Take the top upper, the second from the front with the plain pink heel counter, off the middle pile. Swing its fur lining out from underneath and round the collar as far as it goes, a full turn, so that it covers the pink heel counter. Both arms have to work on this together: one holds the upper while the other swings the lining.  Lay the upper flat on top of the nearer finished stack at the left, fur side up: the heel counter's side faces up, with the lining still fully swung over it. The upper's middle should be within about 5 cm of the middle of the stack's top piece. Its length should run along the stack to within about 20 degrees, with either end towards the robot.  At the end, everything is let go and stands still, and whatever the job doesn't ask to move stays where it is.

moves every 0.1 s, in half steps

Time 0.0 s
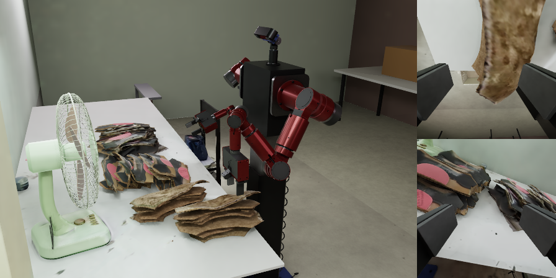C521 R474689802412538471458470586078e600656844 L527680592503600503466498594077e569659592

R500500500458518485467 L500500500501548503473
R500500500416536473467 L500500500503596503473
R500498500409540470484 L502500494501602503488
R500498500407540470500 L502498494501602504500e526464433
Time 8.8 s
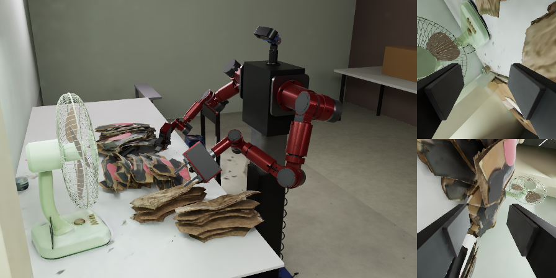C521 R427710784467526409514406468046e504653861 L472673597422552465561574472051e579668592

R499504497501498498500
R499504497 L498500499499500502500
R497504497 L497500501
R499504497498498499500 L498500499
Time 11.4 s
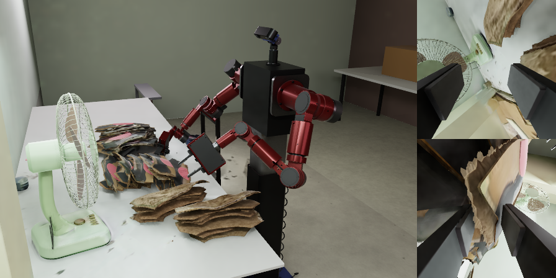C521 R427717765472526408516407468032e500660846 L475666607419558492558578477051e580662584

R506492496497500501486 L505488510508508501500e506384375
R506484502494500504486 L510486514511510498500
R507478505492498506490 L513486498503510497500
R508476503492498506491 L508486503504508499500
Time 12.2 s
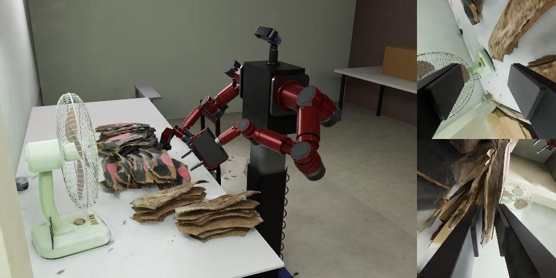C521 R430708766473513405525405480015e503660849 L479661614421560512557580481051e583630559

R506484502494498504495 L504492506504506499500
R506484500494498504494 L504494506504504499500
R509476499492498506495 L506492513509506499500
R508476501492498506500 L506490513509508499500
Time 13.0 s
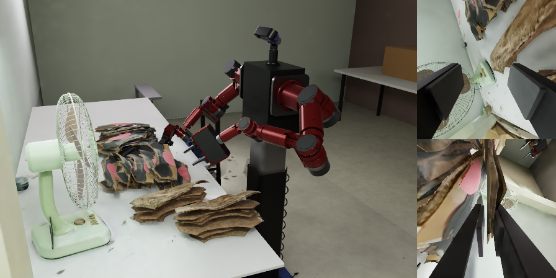C521 R433699766476501403533406491009e504660850 L481658620424559528557581485051e586622556

R503494499497500503492 L506492513507508498500
R503496499497500501492 L510488520513512498500
L505490510508506501500
R500486500 L502496505503504499500e502508501
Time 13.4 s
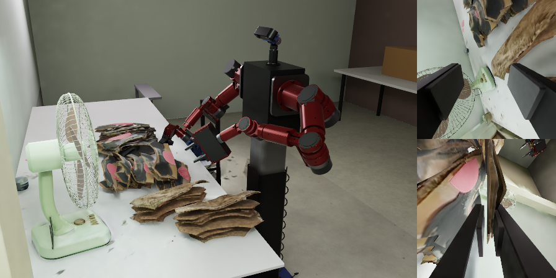C521 R434697765476500403534406492009e504660851 L482656623426557536557581487051e587620555

R500474500 L505494510505506498500
R499472502 L506492513509506499500
R499472502 L505494510506506500500
R499482502 L502498505e501510503
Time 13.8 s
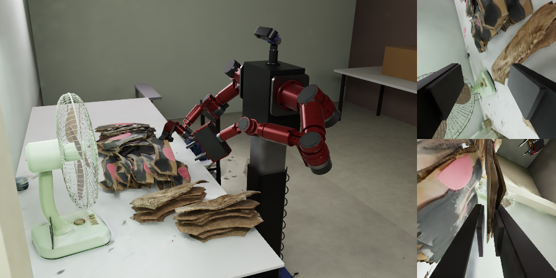C521 R434692765476500403534406492009e504657855 L484654625428556542557581488051e588620554

R501482503496496505492 L502496505504502499500e501516503
R504474499495492509492 L504494512507506498500
R503472497496492511492 L505494510505506498500
R501472496494492511492 L503494510504504499500e501518503
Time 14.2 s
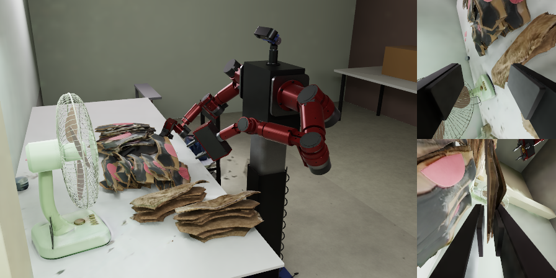C521 R435687765482494402540408498009e503657854 L484653627431555546557581489051e588620554

R501476496495492509492 L503496510504504499500e502528505
R504478495495492509492 L504496512507506498500
R508476494494492511492 L505494510506506500500
R509476493496492511492 L504494508506504500500e502522505
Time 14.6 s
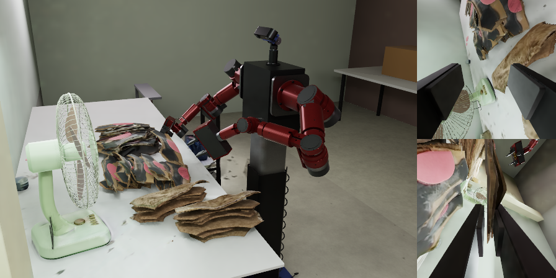C521 R436681764489489401547412504009e501656852 L485652629433553552557581491051e588622555

R506474494495492509492 L503496510506504500500e500528506
R506476494495492509492 L504496514506506500500
R509478493495492509492 L505496510505506498500
R512478491495492509492 L503494510504504499500
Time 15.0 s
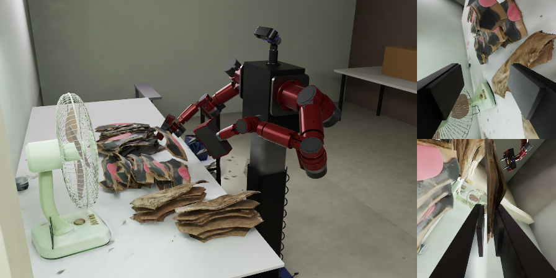C521 R438676763496485401552415511009e499656849 L486651632435551557558581492051e588625555

R512478491494492511492 L503494510504504499500e498518506
R512476491494492511492 L505494510507506498500e498520506
R512480491497494509492 L504494512506506500500
R512480491495492509492 L503496510504504499500
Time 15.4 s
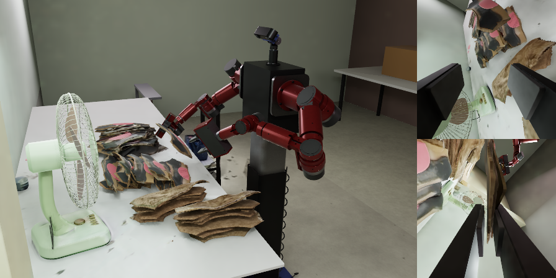C521 R441671761503481402557420518009e497655847 L487650634438549561558581493051e588627556

R514478490494492511492 L502494511506504500500
R515480486494492511492 L502494511506506500500
R514478490494490511492 L505496510507506498500
R512482489495492509492 L503494510504504499500
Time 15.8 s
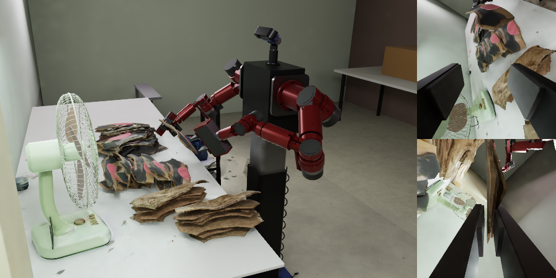C521 R444667759512477403562426525009e495655844 L488649636441547566558581495051e588627556

R514482490495494509492 L503496510504504499500
R517482489494492511492 L505496510507506498500
R517480489494492511492 L505494510506506500500
R515480486495492509492 L502494511506506500500
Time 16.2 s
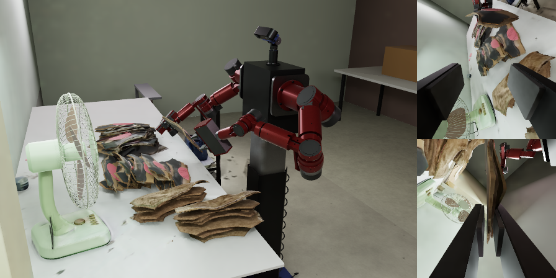C521 R448663757519474405565431532009e494654842 L489648639444544570559581496051e587628557

R514482490495492509492 L503496510505504498500
R515484488495492509492 L503494510504504499500
R517482487494492511492 L504494512506506500500
R519482488494492511492 L504496512506506500500
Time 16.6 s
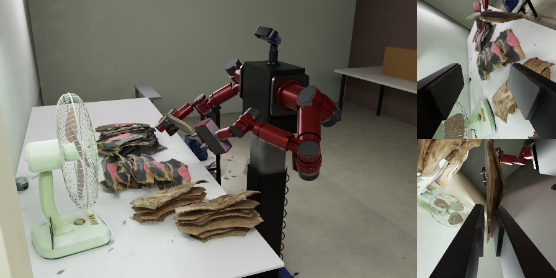C521 R451659754527472408568438539009e492654839 L490647641447541574559581497051e586629558

R519482488495490509492 L502496511506506500500
R515484488495492509492 L502496511505504498500
R515484488494494511492 L502496511505504498500e496494499
R519484488494492511492 L504496512506506500500e496494499
